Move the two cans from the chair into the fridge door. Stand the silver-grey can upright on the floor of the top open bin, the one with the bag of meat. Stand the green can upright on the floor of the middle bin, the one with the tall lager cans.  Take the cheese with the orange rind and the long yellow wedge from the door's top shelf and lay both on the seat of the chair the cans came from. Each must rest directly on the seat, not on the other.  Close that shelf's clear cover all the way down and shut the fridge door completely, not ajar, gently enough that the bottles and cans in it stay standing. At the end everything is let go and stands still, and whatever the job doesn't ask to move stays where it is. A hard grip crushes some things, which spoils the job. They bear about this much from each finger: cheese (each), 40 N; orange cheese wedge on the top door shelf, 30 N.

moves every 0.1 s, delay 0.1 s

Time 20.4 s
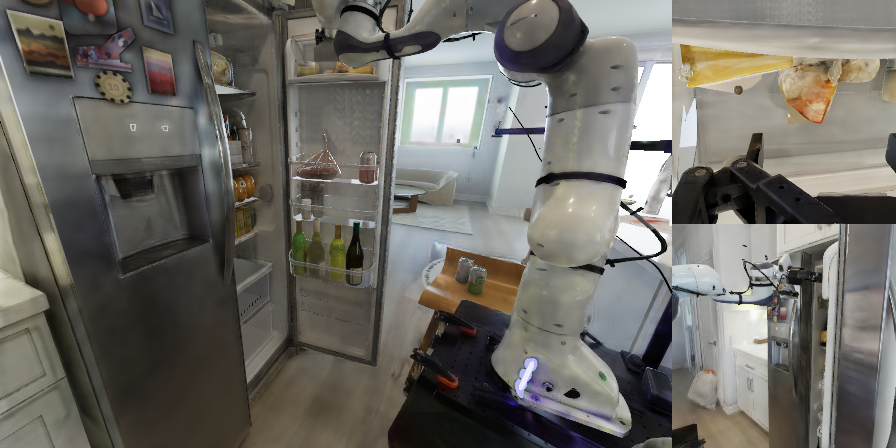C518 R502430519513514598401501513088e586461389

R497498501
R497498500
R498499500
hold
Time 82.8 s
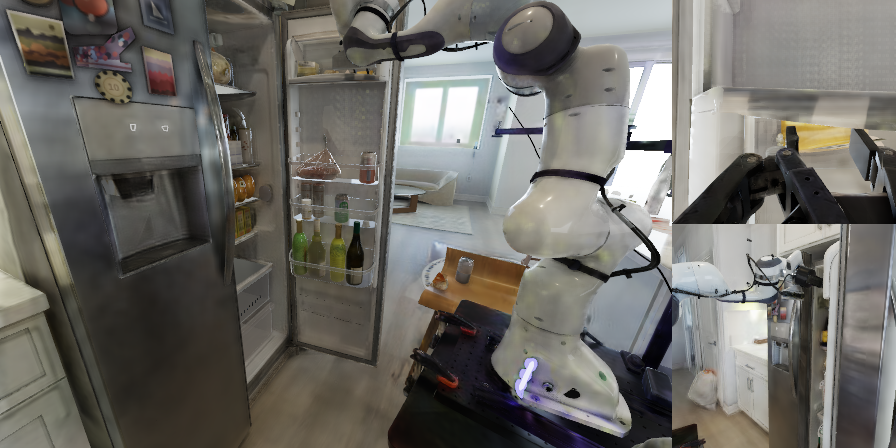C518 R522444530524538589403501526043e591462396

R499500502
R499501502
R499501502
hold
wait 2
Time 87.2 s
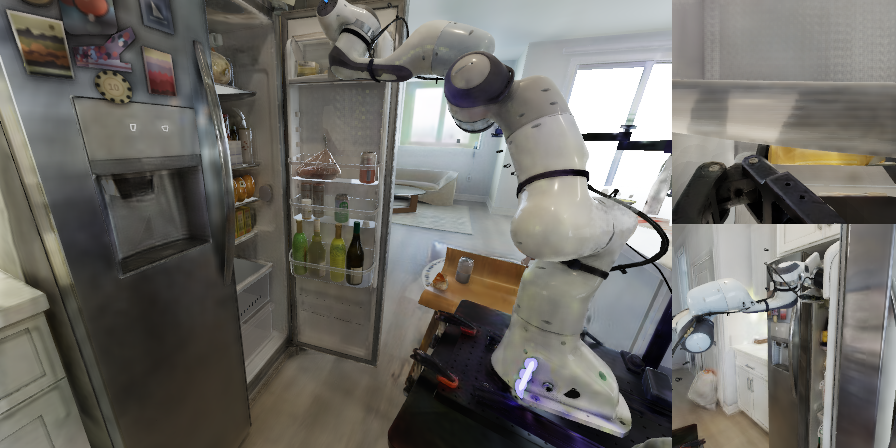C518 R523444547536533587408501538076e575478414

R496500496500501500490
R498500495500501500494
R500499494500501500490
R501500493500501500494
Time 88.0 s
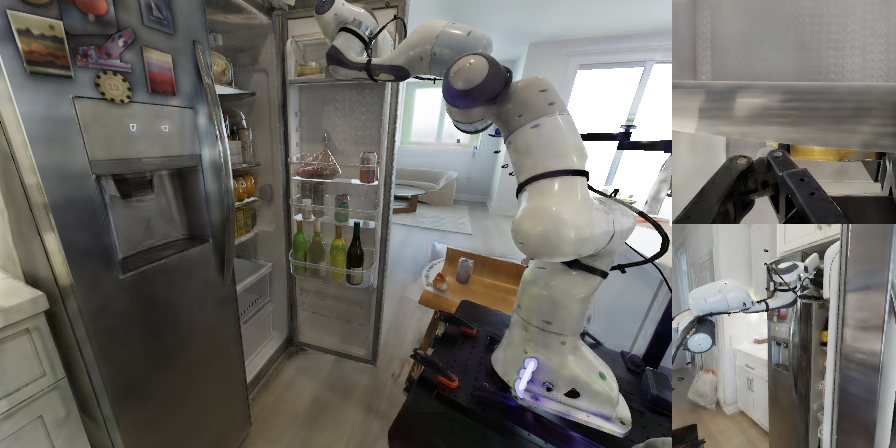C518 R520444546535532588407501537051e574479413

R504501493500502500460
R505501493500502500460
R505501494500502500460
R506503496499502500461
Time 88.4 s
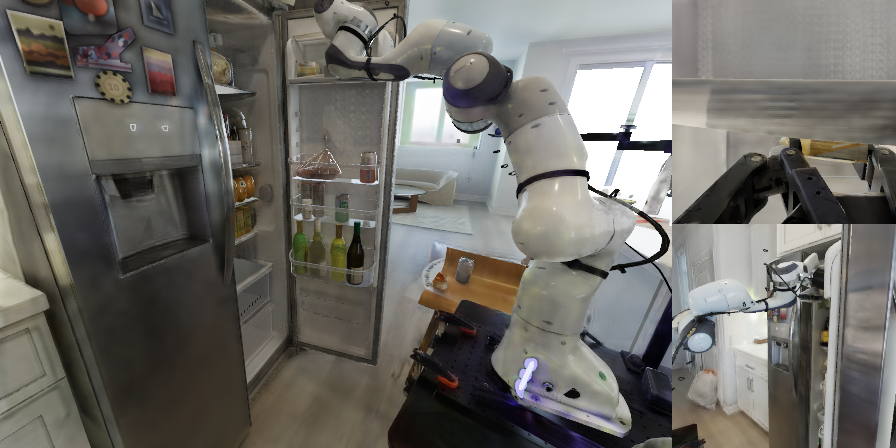C518 R520443545535532588407501537037e574479413

R506503496499502500463
R506503496499502500463
R505503496499502500463
R504503496
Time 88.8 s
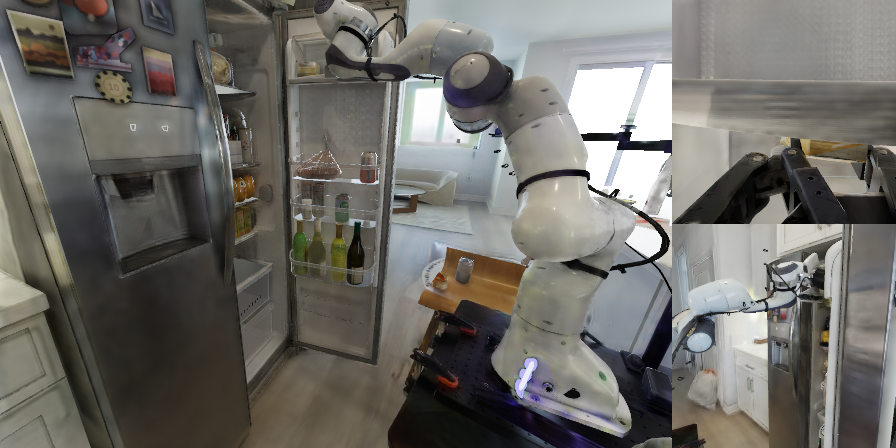C518 R521443545536532588407501537037e575478413

R502503496
R500502497
R499502498
R498502499
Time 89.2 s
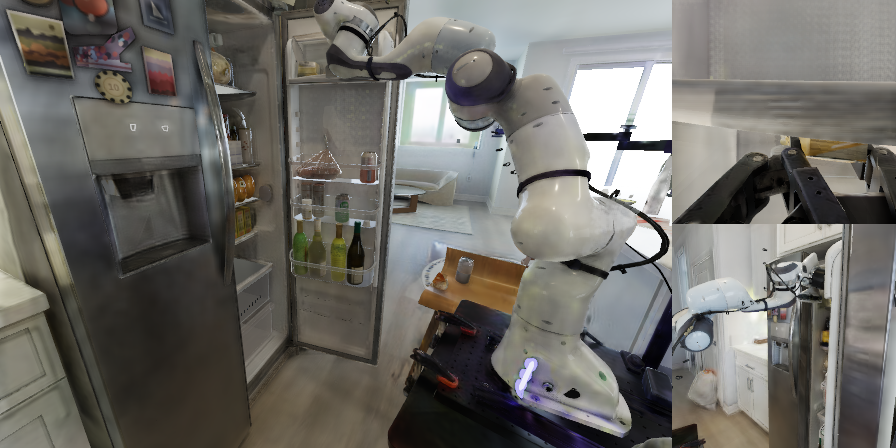C518 R522443544537532587408502539037e575477412

R498502499
R498502499
R498497498500499500490
R498491498501498500490
R498483497501496500490
R498476496502495499490
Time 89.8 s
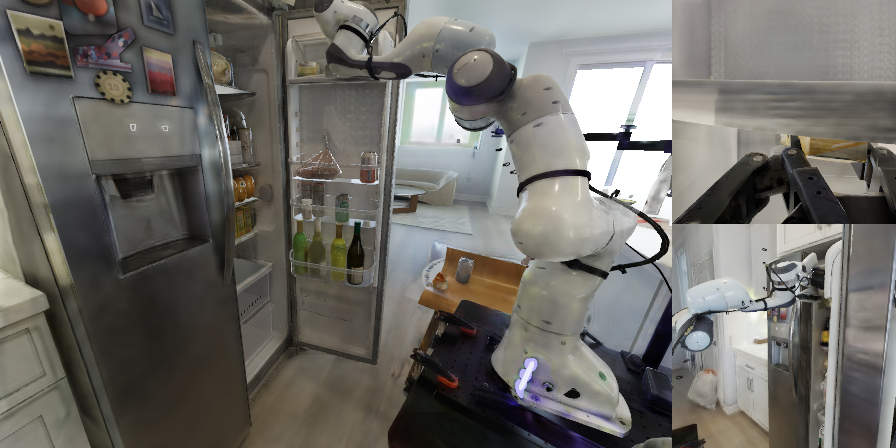C518 R521443543536533587408501538037e576477412

R497472488502496499490
R494471481502496499490
R490474470501496498490
R488478460501496498490
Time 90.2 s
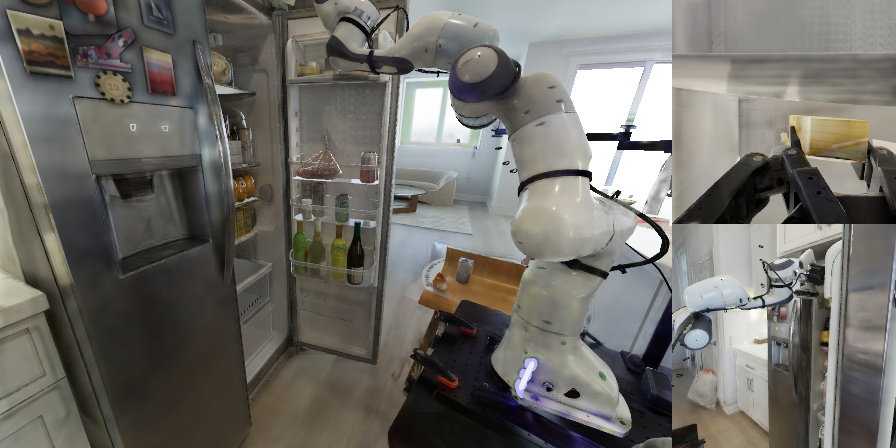C518 R520438539534532588407500536037e576475410

R492483468501497497490
R494486464502497498490
R496488463502498498490
R497490463503498498490
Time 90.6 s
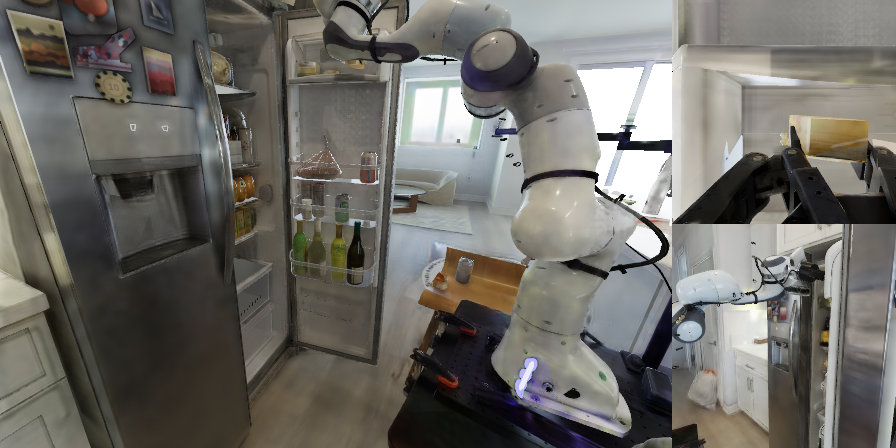C518 R515435528532532589406501533037e579470403

R496490460503498498490
R497490461503498499490
R498490464503498499490
R501490473503498499490
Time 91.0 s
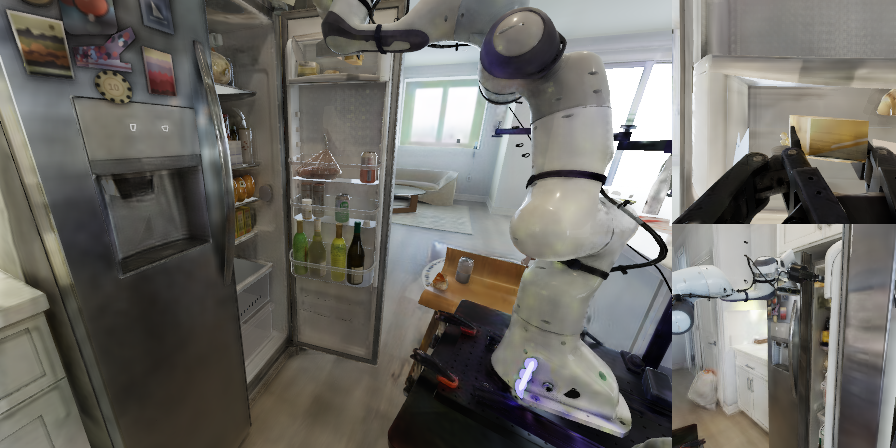C518 R512435516530531590405501531037e583465396

R502490478503498499490
R502490483
R501489486
R500489488
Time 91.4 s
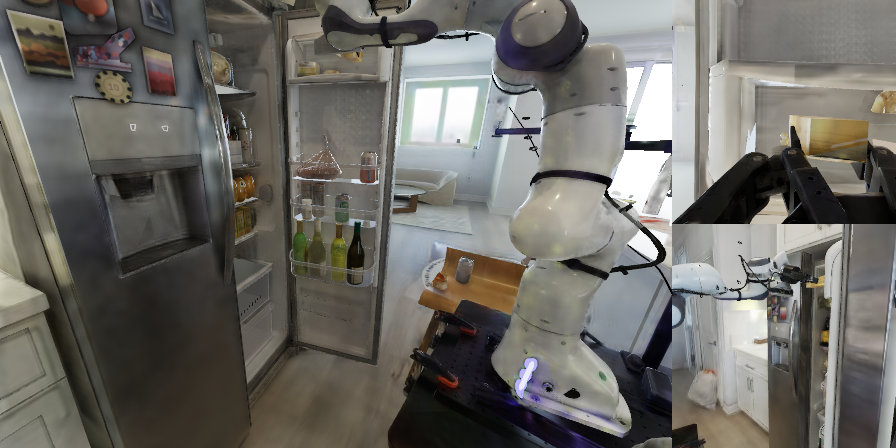C518 R512435510530530590405502531037e586462391

R500488490
R500488492
R500488492
R500488492
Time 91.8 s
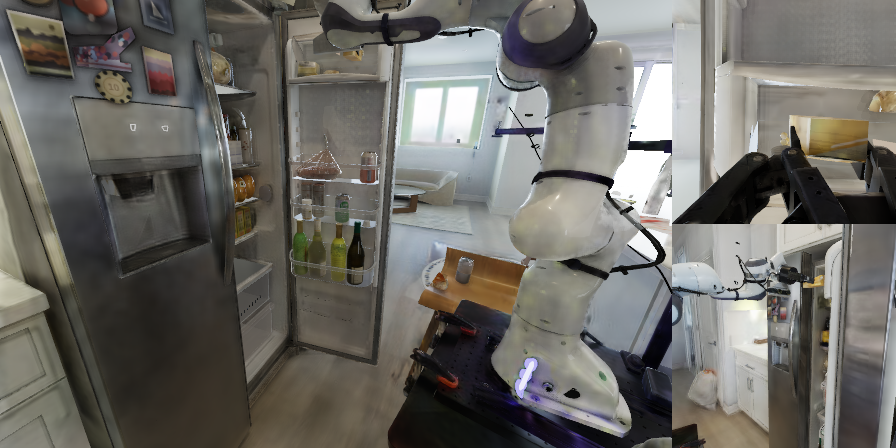C518 R511435506530530591405503531037e587461389

R500488493502498501490
R500488495502498501490
R501488497502498501490
R501488500
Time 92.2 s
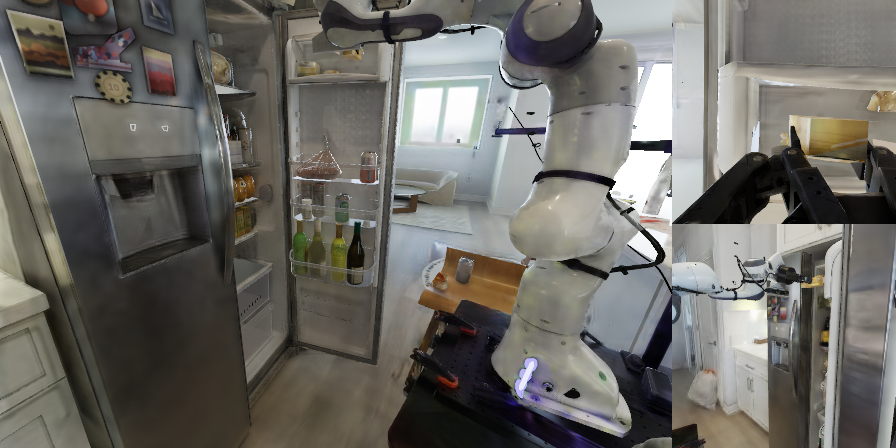C518 R511435504530529591405503531037e587461388

R501488501
R501488502
R501488502
R500489502
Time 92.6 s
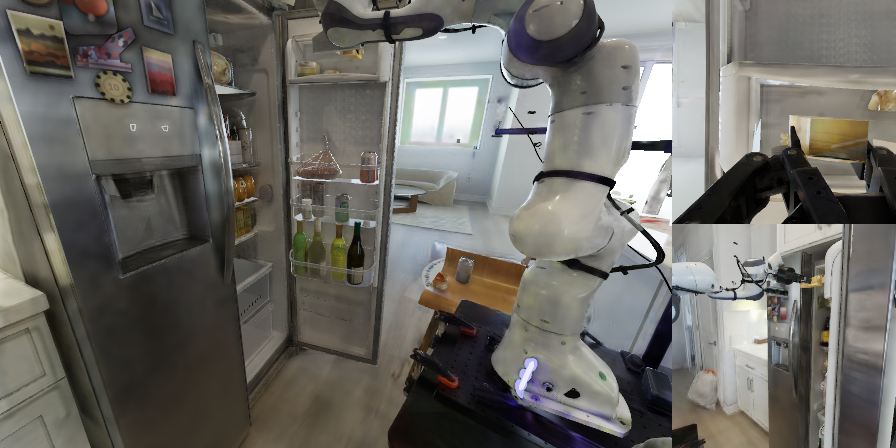C518 R512434504531529591405502531037e588460387

R499491503
R497494503
R498497504
R498499503
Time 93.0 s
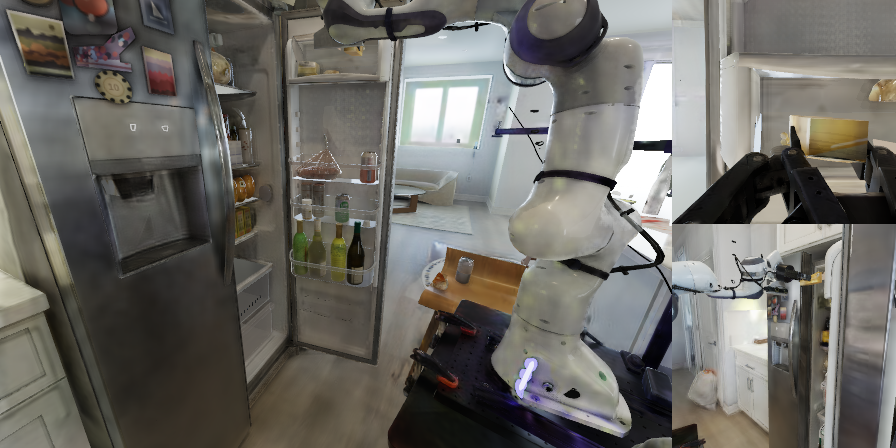C518 R512432504529528592405501530037e588460387

R499499503
hold
hold
hold
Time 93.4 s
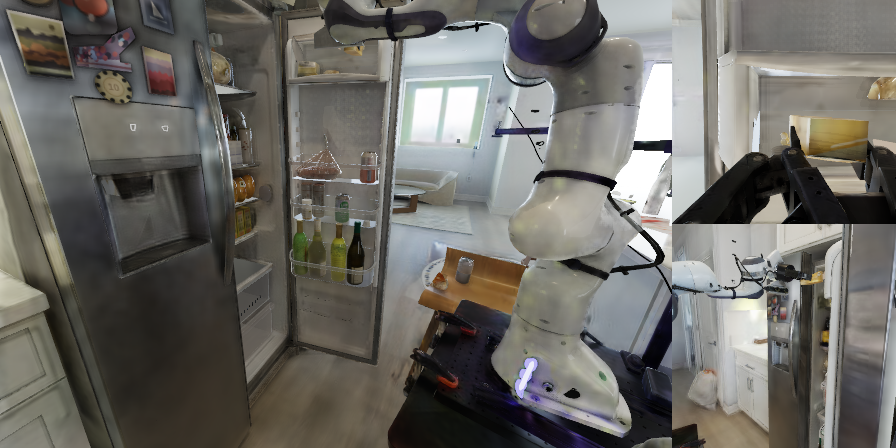C518 R512431505529528592404501530037e588460387

R498501500
R498501500
R498501500
R498501500
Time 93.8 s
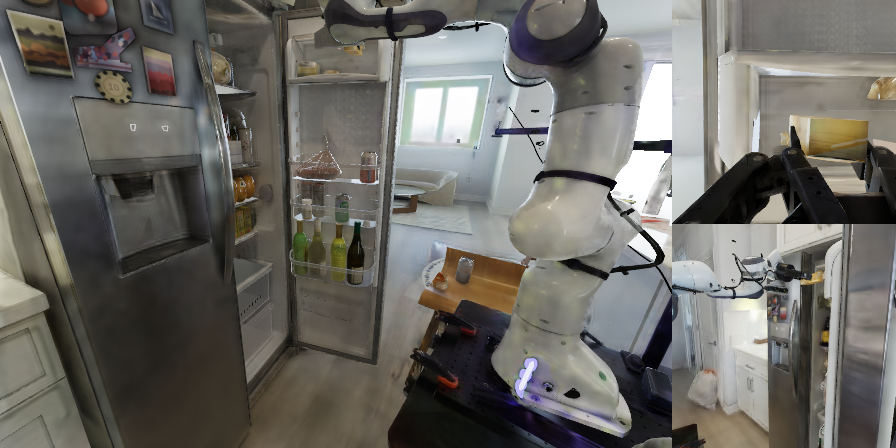C518 R512431505528528592404501529037e588460387

R498501500
R498501500
hold
hold
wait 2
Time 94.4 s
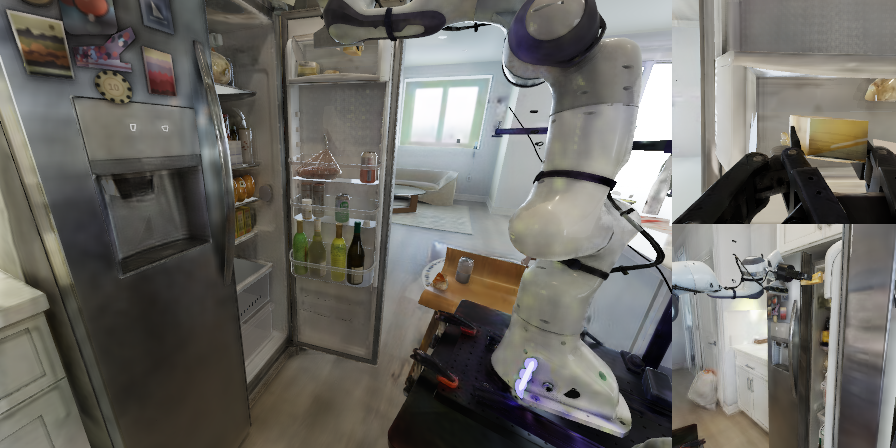C518 R511432505528528592404501529037e588460387

hold
R506508498499501500490
R510517497499503500490
R517529495499505501490
R525538491499507501490
R531543488500508502490
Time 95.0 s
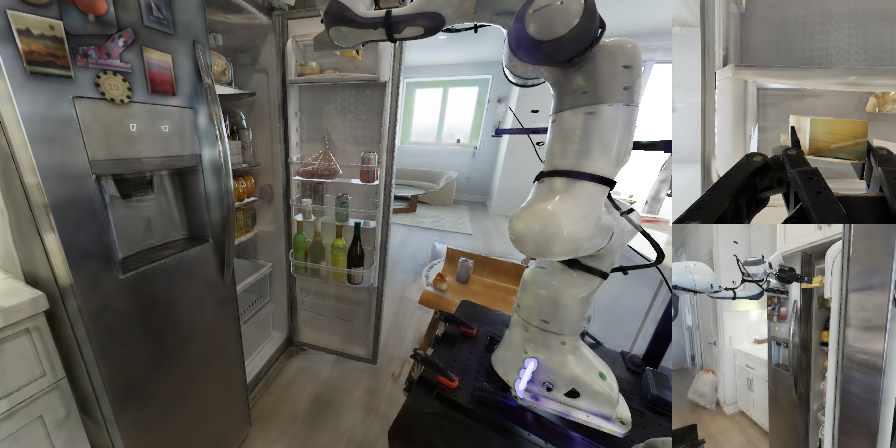C518 R512438505529532590405501531037e589460386

R529532487501507501490
R530532486502507501490
R532535486502507501490
R534541486501508502490
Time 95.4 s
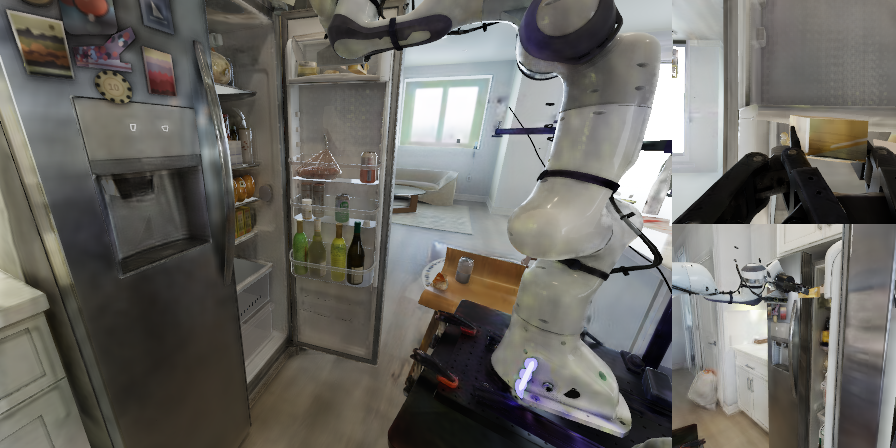C518 R517448503534534587407501536037e592458382

R530534488502507501490
R531535488502507501490
R531537487501507502490
R534542487501507502490
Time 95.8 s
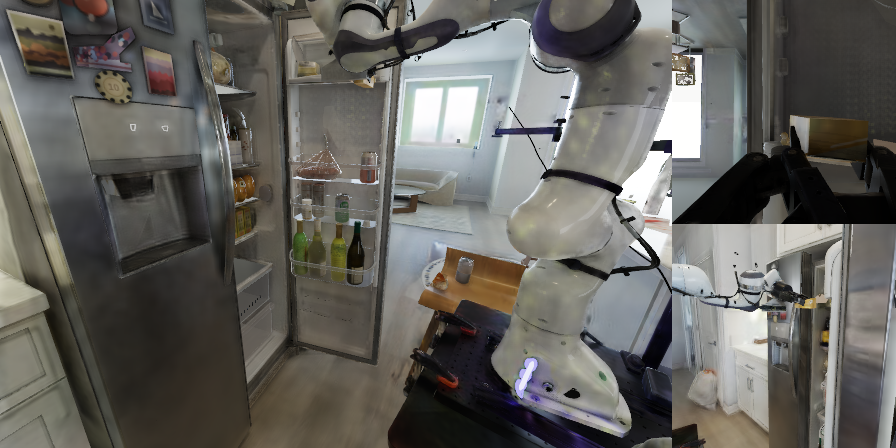C518 R523458501539536584409501542037e594457377

R530533488502506502490
R531534488502506502490
R532537487501507502490
R534542486501508502490
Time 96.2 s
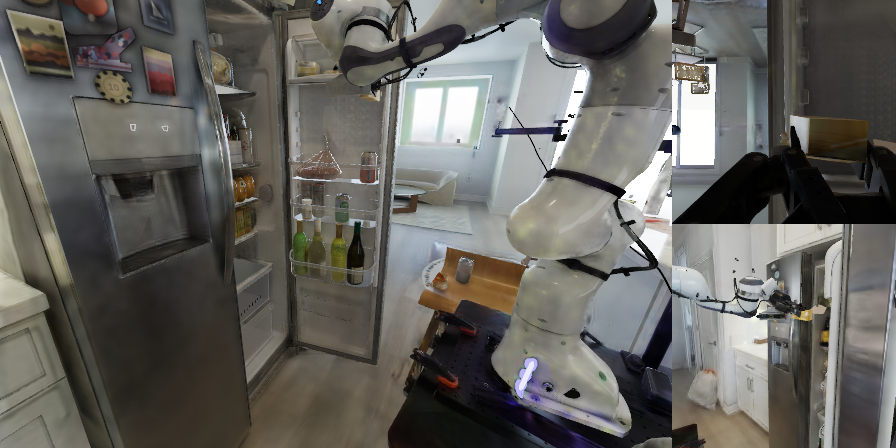C518 R529469499543539582412500547037e596456373

R530534488501506501490
R531535488501506502490
R532536487501507502490
R535540486501508502490
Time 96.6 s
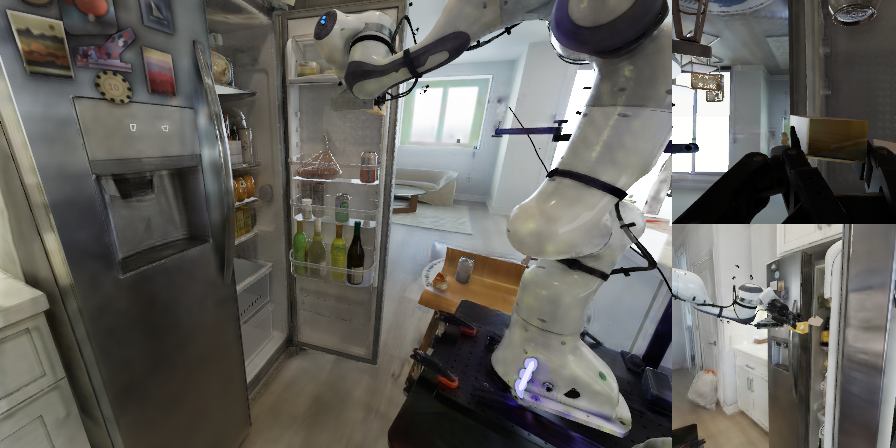C518 R534479498547541578414500552037e597456370

R530532488502506502490
R531534488502506502490
R532536487501507502490
R535541486501508502490
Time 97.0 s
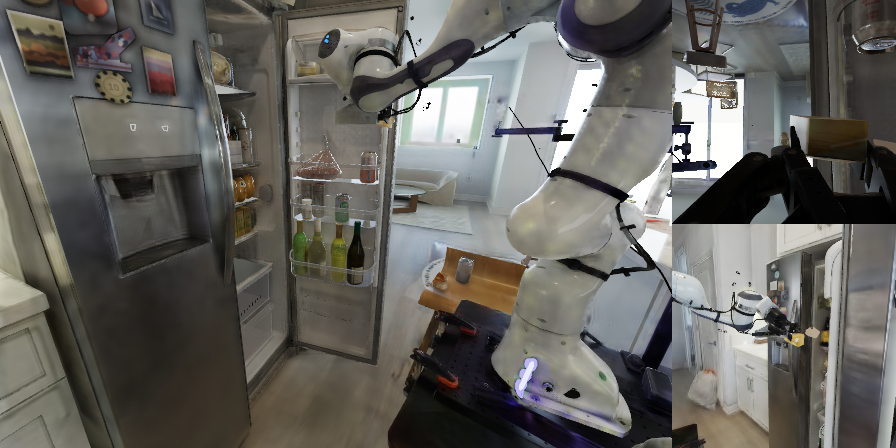C518 R540490496551543575417500556037e598456368

R530532488501506502490
R532533489501506502490
R534534489501506502490
R537539488501507503490
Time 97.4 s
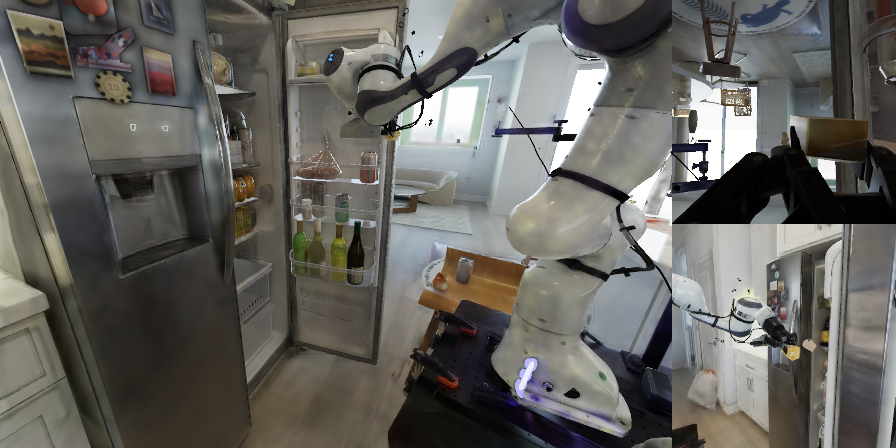C518 R546500494554545571420500560037e599456367

R532531489502506502490
R533532489502506502490
R534533489502506502490
R538538489501507502490
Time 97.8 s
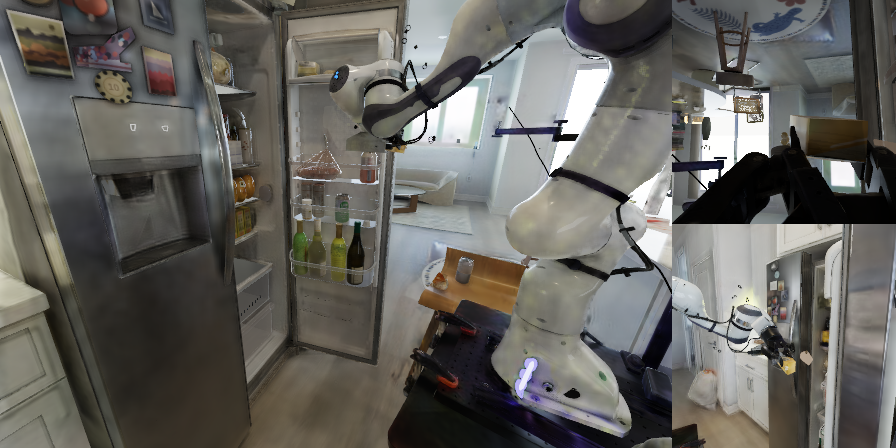C518 R552510493557546568423500564037e599455366

R533530490501506502490
R534531490501506502490
R535532491501506502490
R539536491501506502490
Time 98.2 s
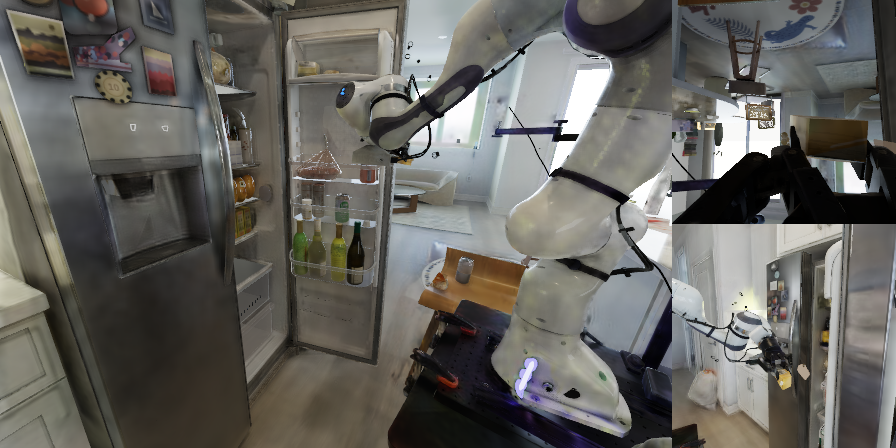C518 R559520492560548564426500568037e600455367

R533528491502505502490
R534529492502505502490
R536530492502506502490
R540534493502506501490
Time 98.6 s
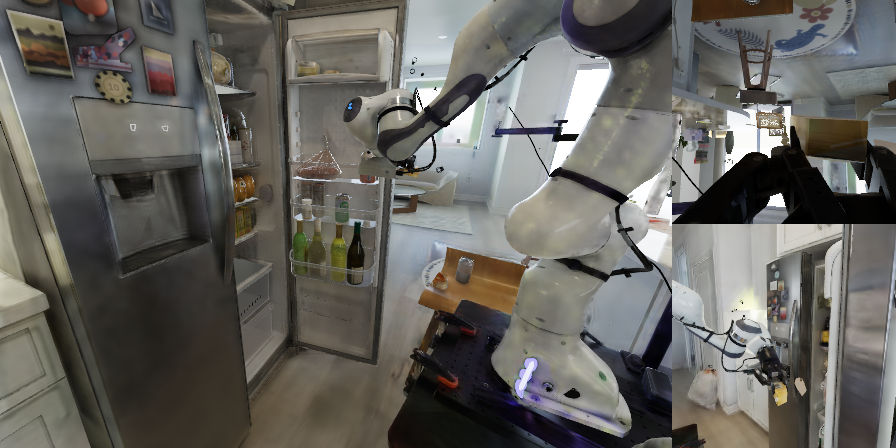C518 R566530492561550561430500571037e600455367

R534526494502505501490
R534527496502504501490
R535528498503504500490
R539533499503504500490
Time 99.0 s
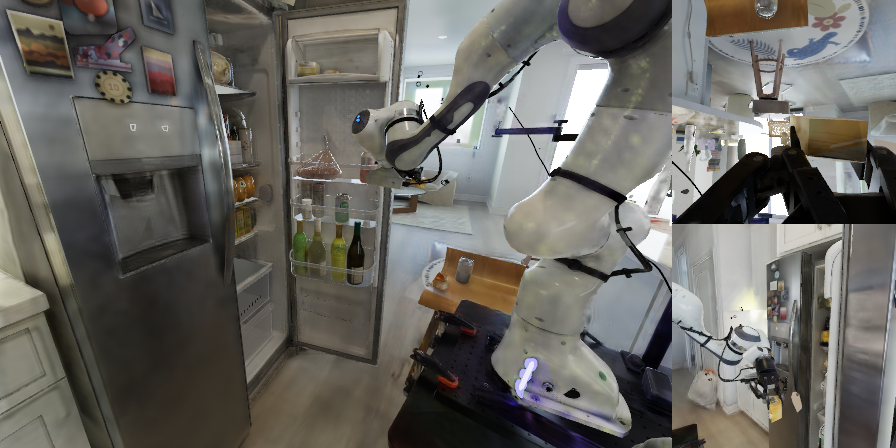C518 R573539491563553557433500574037e601455368

R533527499503503500490
R534529500502503500490
R535530501502503500490
R539534502502504500490
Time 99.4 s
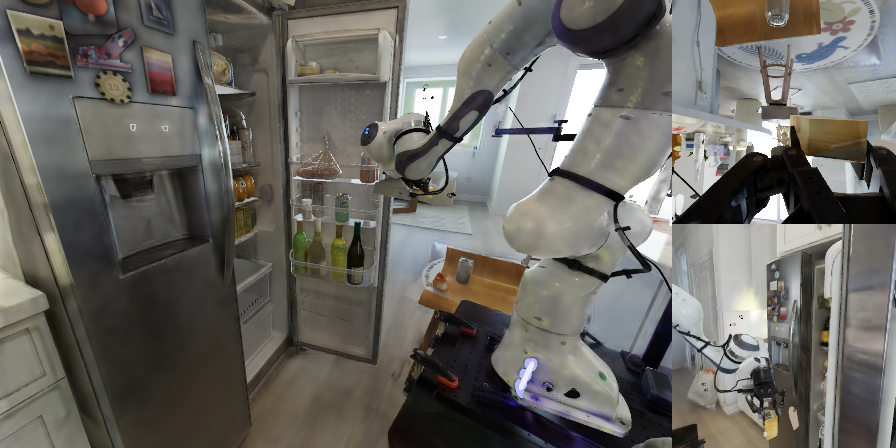C518 R581547492564554555435500576037e601455370

R533527501503503499490
R534529502503503499490
R535530502503503500490
R539534503502503500490
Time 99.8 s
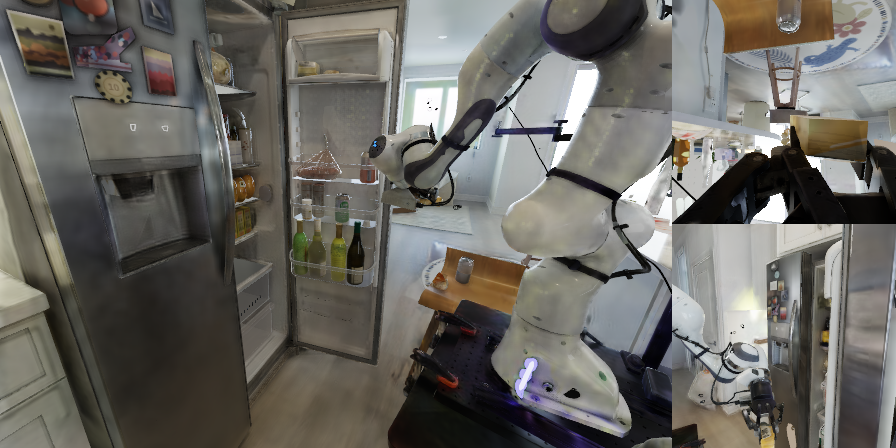C518 R589556493566554552438500578037e601456374

R533527502502503500490
R534528502
R535529503502502500490
R539532503502502501490
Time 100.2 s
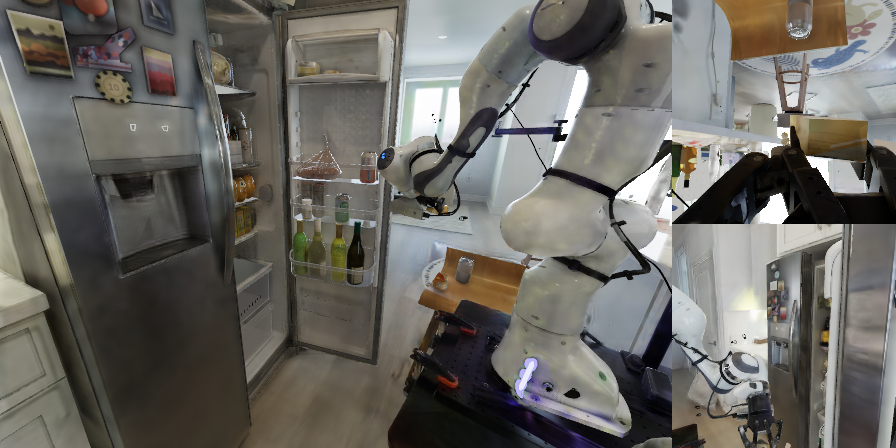C518 R598564495567554550440501580037e601456380

R533527501
R534528502501502501490
R534529502502502500490
R538532503502503500490
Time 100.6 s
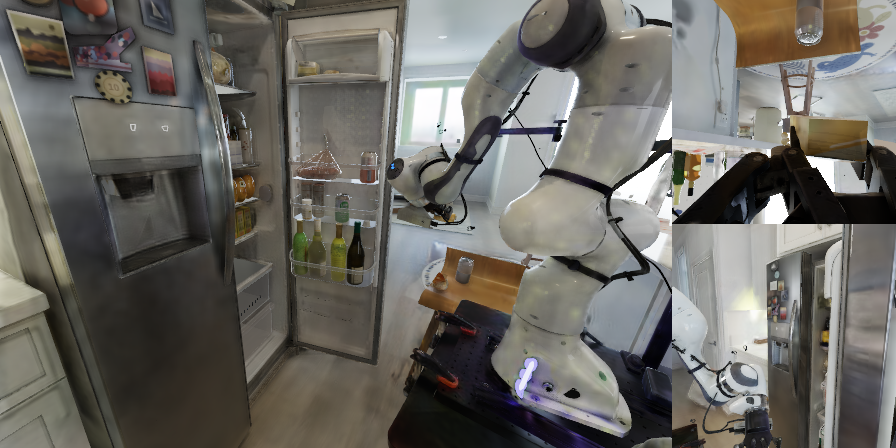C518 R606572498568555549441501581037e603457386

R531527501
R532529502
R532529504501502502490
R536532506501502502490
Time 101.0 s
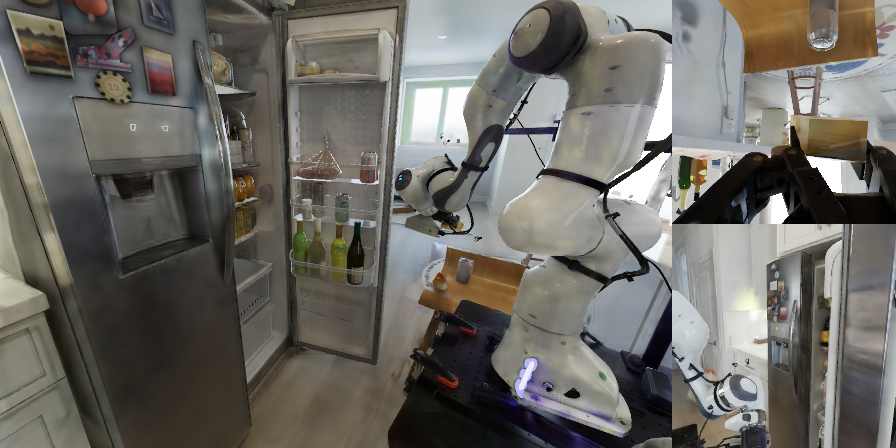C518 R615580499569555547443502582037e604459392

R530526505
R530528506
R530529506502502502490
R534533507502502502490
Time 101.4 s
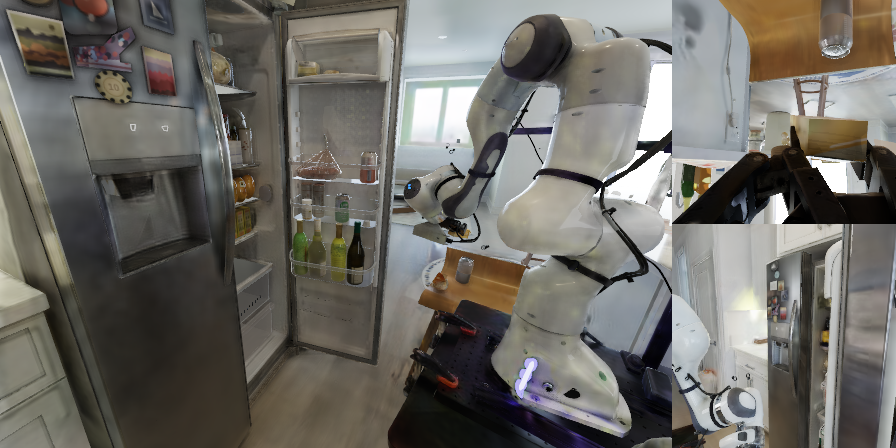C518 R624588501570556545445502583037e606462399

R528527505501502502490
R529529505501502502490e505512523
R530530506501502502490e505513524
R533532507502502502490
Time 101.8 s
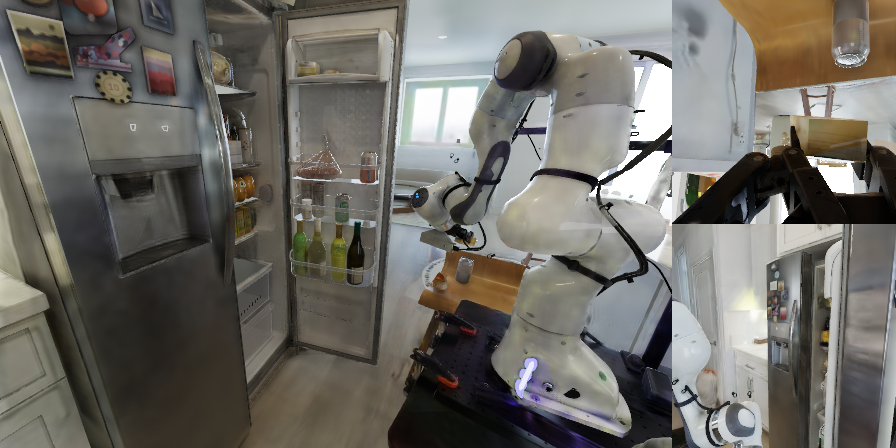C518 R633597503570557543447502585036e608465407

R525526505
R525528505502502502490
R526530506502502502490
R531533507501502502490
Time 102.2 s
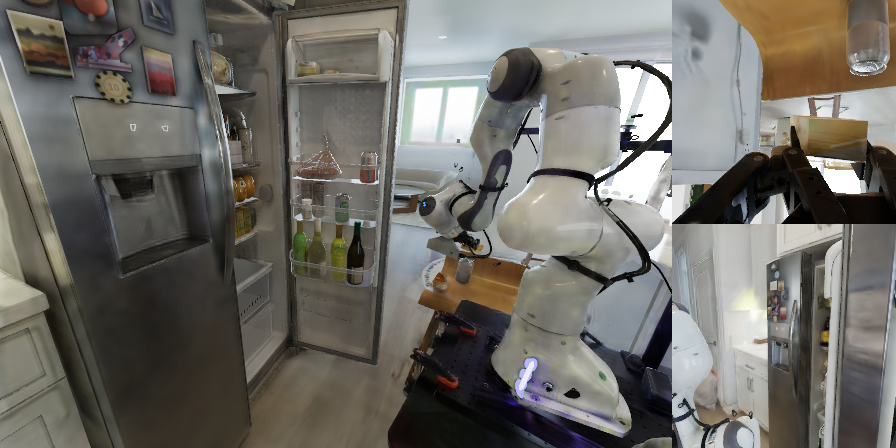C518 R641604505571556541448502586036e610470414

R526528505501502502490
R528530505501502503490
R529531505501502503490
R532535506502502503490
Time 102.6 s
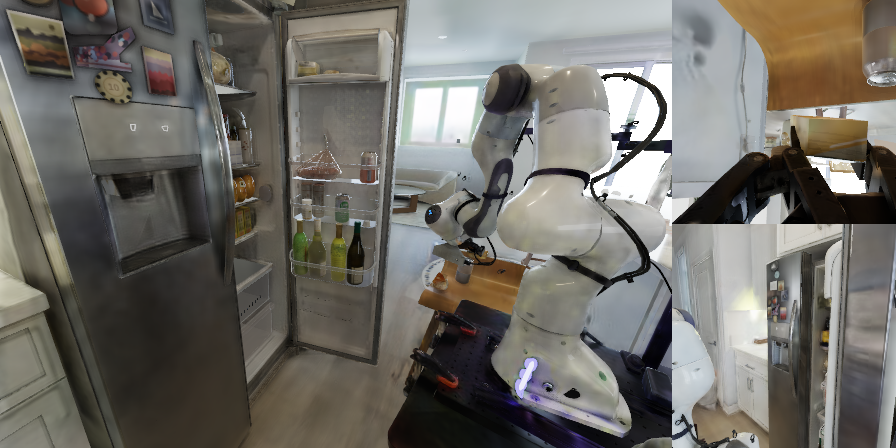C518 R650612508572557539450503587036e613475421

R525528504502502503490
R523532503501502503490
R522535504501502503490
R520534504502501503490
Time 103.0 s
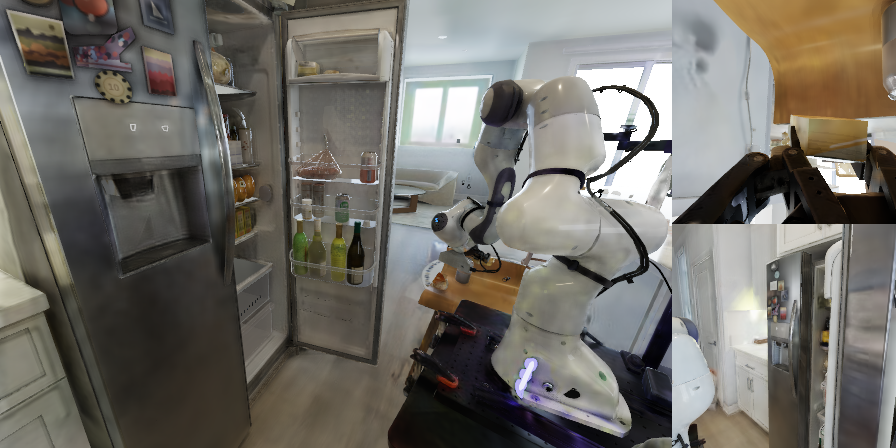C518 R658621510573557537452504588036e616482427

R520540503502501503490e522528520
R519545503502501503490e524532521
R514538501502501503490
R509541501502501503490
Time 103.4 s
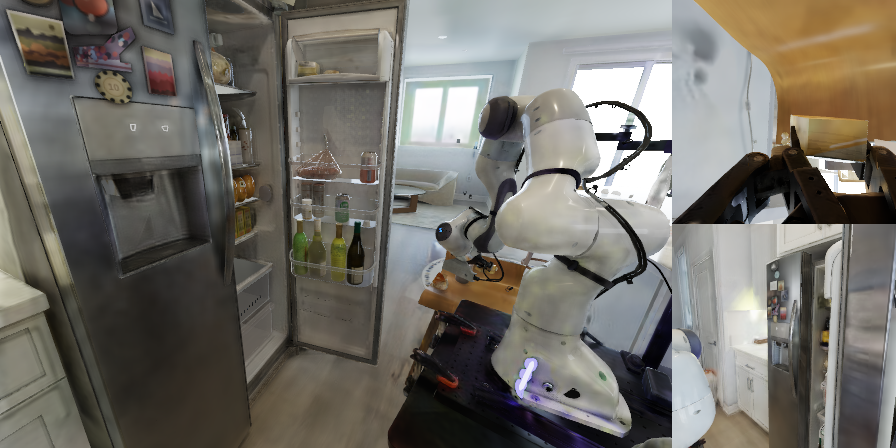C518 R664632511573558537452504588036e619490433

R504543501502501502490
R500533501503501502490
R500535501503501502490e521528511
R501533500503501501490e524528509
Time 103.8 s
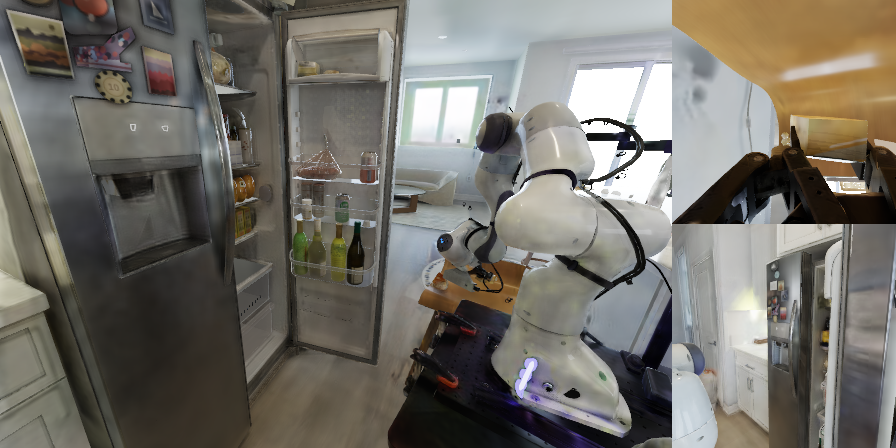C518 R664643511572559536452504588036e622498438

R503531499503501501490
R504529499503501501490
R503524499504501501490
R501519500504501501490e522519502
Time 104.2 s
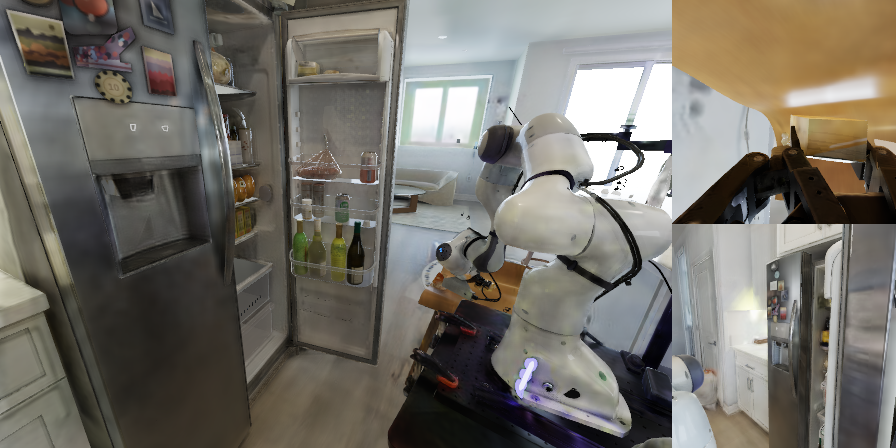C518 R666652511572559536452505588036e627505440

R500515500504501501490e524516499
R500513499503502501490
R502510498503501501490
R501508498
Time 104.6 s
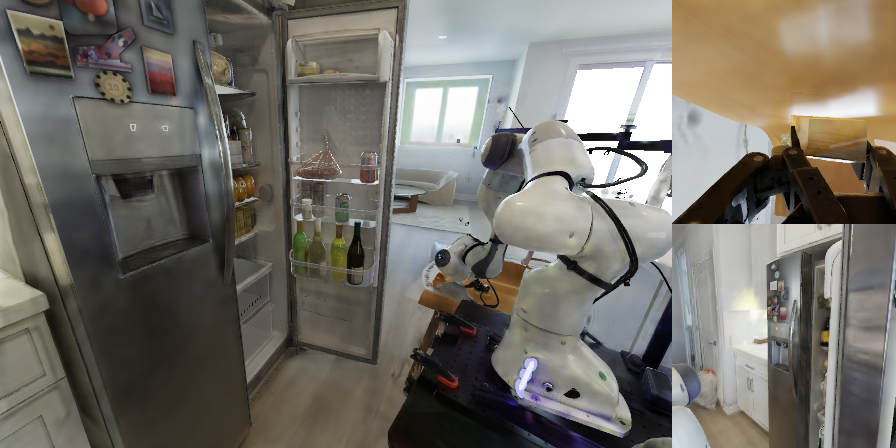C518 R666657512572559536453503588036e630510441

R500507499e523509495
R499507498e526510494
R500505497
R501503497
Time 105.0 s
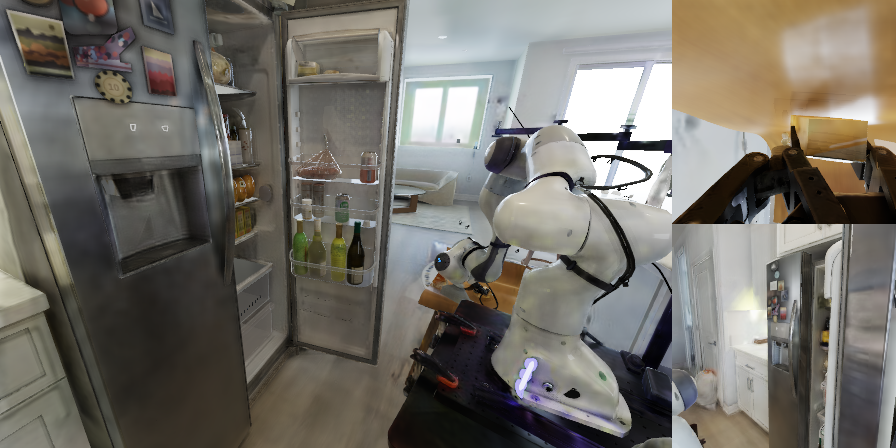C518 R665660512572559537453503588036e633513441

R501499498
R499498499
R498498498
R498498498
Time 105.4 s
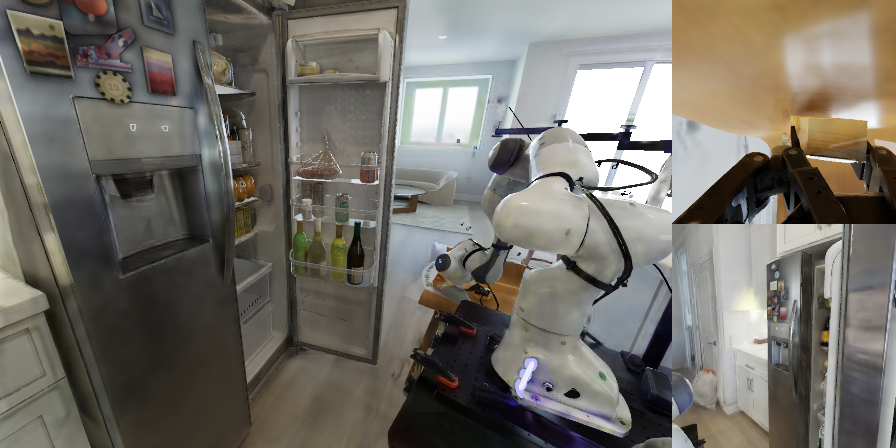C518 R666660512572559537453502588036e636514441

R499498497
R499498496
R499498496
R499498496
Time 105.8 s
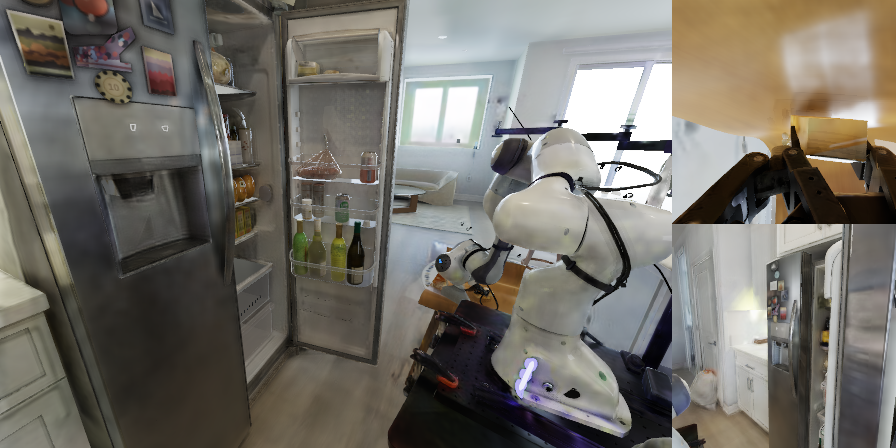C518 R666660512572559538453502588036e637515441

R499498497
R499498498
R499498498
R499498498
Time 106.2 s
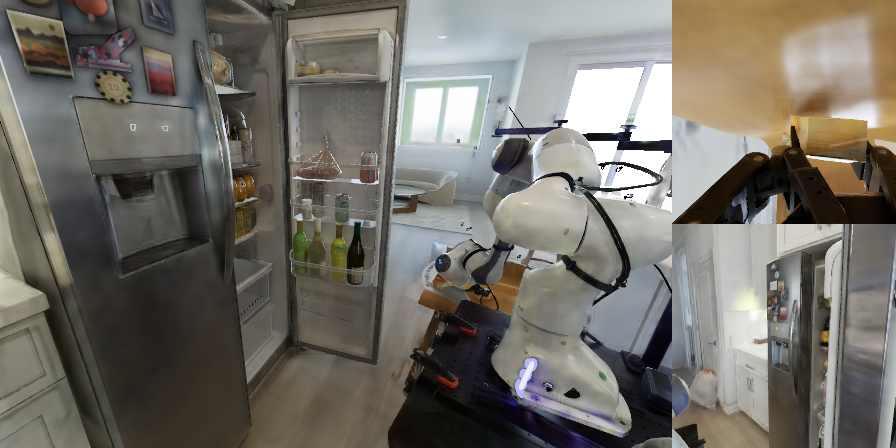C518 R666660512572558538453502588036e637515440

R499498499
R500498499
R500498500
R500498501
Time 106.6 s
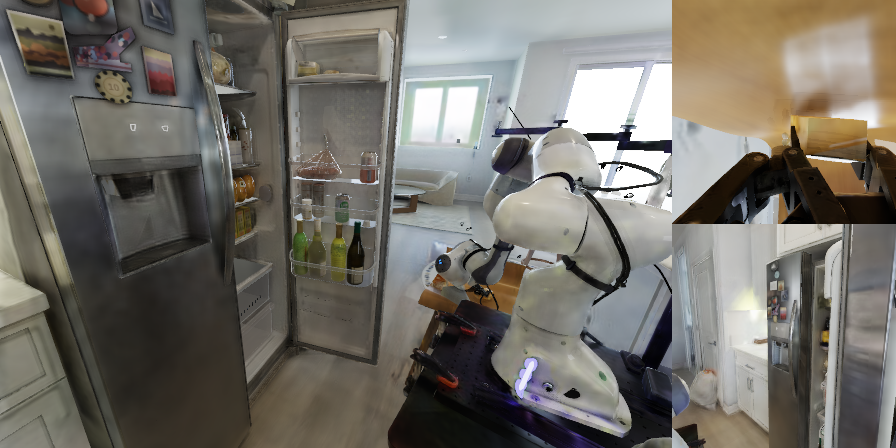C518 R666660511572558537453501588036e637514440

R501498501
R501498502
R501499501
hold
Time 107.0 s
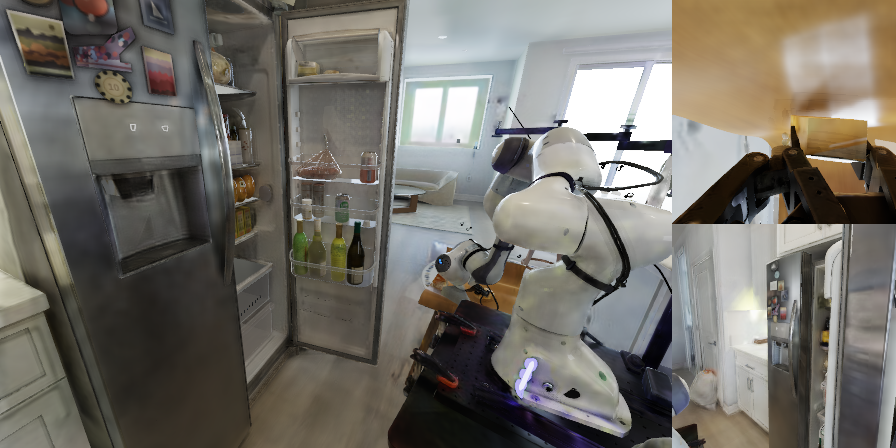C518 R666660511572558538453501588036e637514440

hold
hold
hold
R500500500499500501522
R500500500499500501522
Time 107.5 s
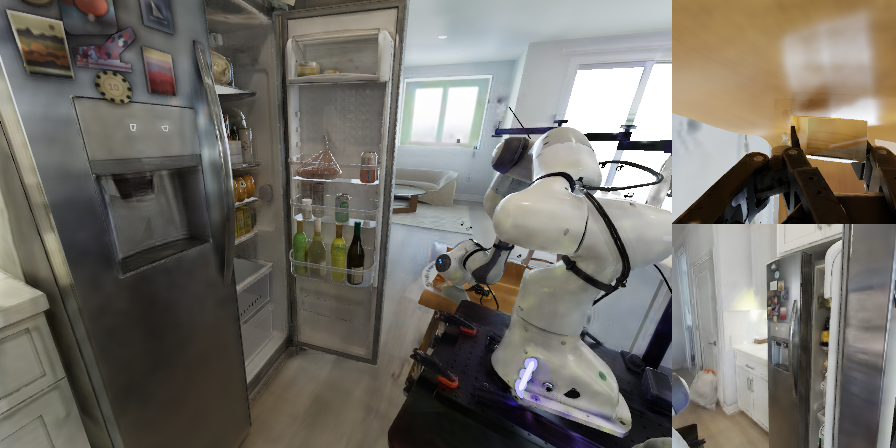C518 R666660511572558538453501588036e637514440

R499500501499500501522
R499500500499500500515e507502498
R499502499499500500506e507503498
R499503498
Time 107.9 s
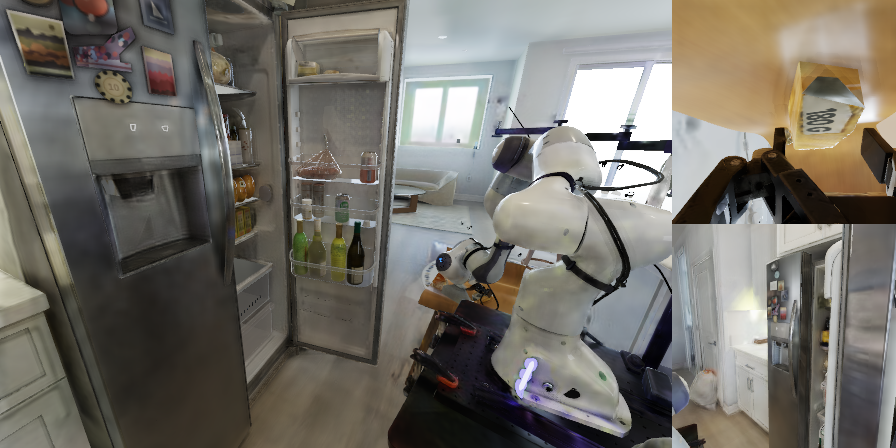C518 R666659512572558538453501588058e638513440

R500503498
R500503499
R500502500
R500502501
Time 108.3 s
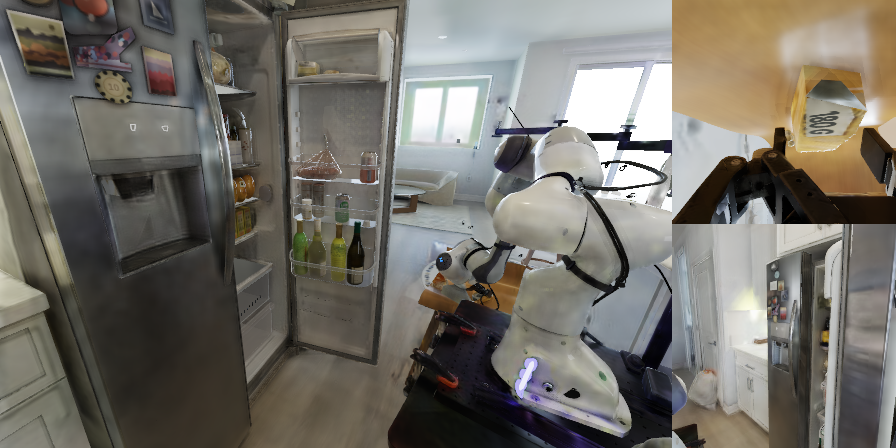C518 R666659511571560537453501588058e639513440

R500502501
R500503501
R500503501
R501502501
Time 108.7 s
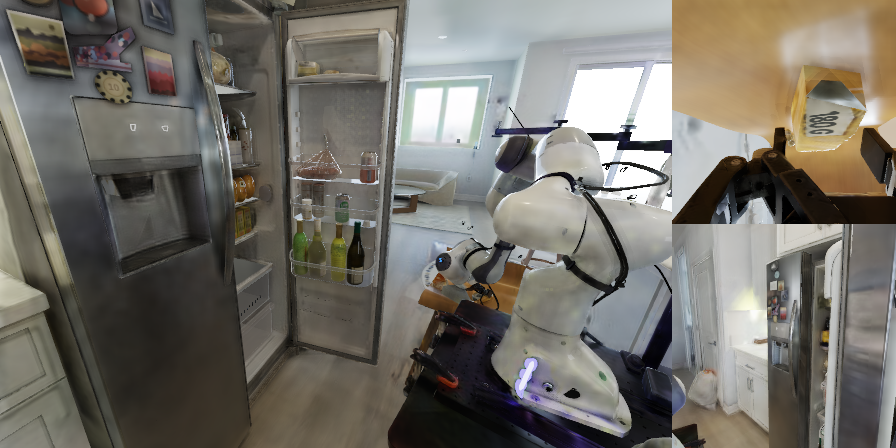C518 R665659511572559537453502588058e639514439

R501501502
R501500502
R501500503
R500500502
